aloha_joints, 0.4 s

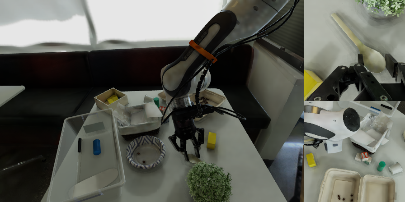R joints -19 38 23 -116 9 120 28, 438 119 24, -53 36 -77, 54 84 2, 37. Camera 291 481 544, 54 -61 -57, -78 -63 -7
[-0.335, 0.671, 0.406, -2.025, 0.166, 2.087, 0.496, 0.44]

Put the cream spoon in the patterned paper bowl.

[-0.366, 0.689, 0.381, -1.976, 0.216, 2.064, 0.541, 0.00]
